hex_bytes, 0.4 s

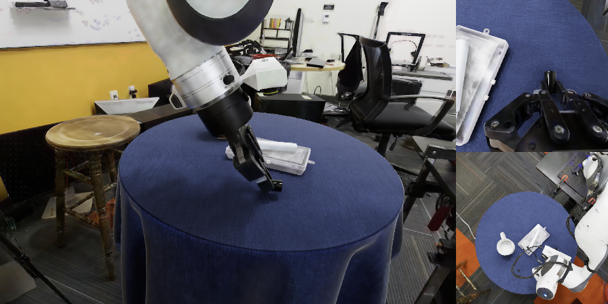R 74 235 366, 53 85 -3, -7 0 -100, 19. Camera 263, 2 45 90, 100 -4 0

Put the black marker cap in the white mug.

89455452A8045E5810FF0
